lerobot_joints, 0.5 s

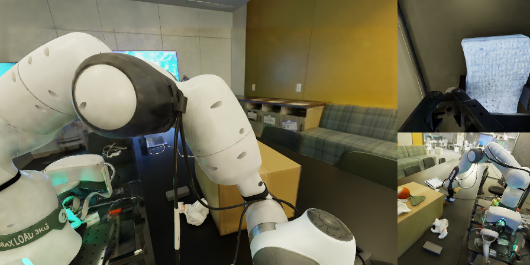R joints -26 65 -3 -91 5 155 -26, 555 -308 8, -3 0 -100, 10 99 -1, 59. Camera 270 -430 613, 35 89 -31, 92 -38 -6
{"j1.pos": -25.6, "j2.pos": 64.6, "j3.pos": -3.0, "j4.pos": -91.3, "j5.pos": 5.1, "j6.pos": 155.5, "j7.pos": -26.1, "grip.pos": 70}

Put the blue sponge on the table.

{"j1.pos": -25.7, "j2.pos": 64.6, "j3.pos": -3.0, "j4.pos": -91.3, "j5.pos": 5.1, "j6.pos": 155.4, "j7.pos": -26.0, "grip.pos": 100}
